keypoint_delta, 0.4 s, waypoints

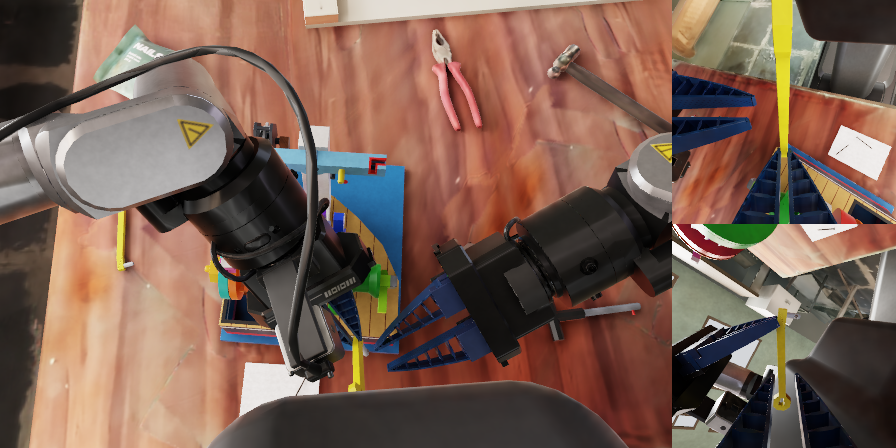R 53 510 74, -86 29 -43, 52 48 -71, 20. L 14 554 101, 48 76 -44, -86 31 -41, 6. Camera 775, 0 93 37, 100 0 0

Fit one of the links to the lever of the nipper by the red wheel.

R598483500497499505501504498 L500500500505499502494502497
